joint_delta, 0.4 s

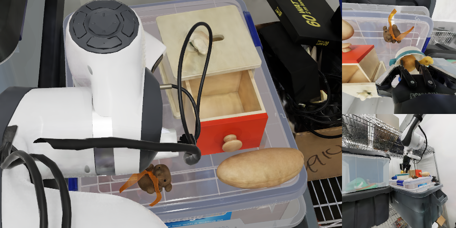R joints 15 5 -12 -112 5 137 -6, 662 49 318, 34 6 -94, -12 99 2, 44. Camera 151 -11 1006, 61 -4 -79, -7 -100 0

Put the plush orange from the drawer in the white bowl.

R498504497519495489509520
